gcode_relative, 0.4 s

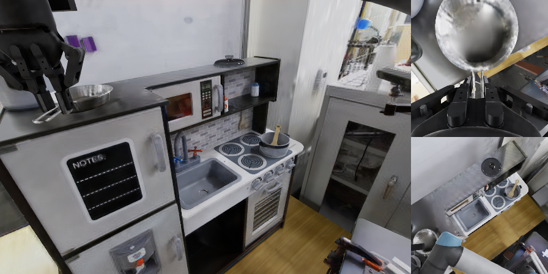R 515 378 413, 0 0 -100, -52 -85 0, 18. Camera 104 381 514, 71 -52 -48, -61 -79 -5

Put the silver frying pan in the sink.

G91 G1 X0.2 Y-3.1 Z7.9 A0.0 B0.0 C0.0 S0.0
